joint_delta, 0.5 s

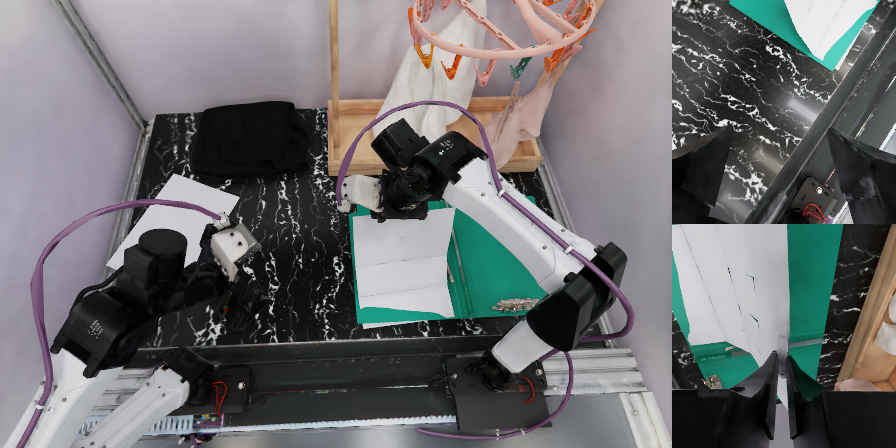R joints 37 94 95 -73 -3 -55, 283 -120 218, 22 22 -95, 97 1 22, 8. L joints -32 38 56 -55 19 13, 143 163 255, 47 -67 -57, -82 -58 1, 91. Camera -104 20 899, 48 -1 -88, -4 -100 -1

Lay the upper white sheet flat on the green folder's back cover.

R401734653508415405492 L500500500500500500501
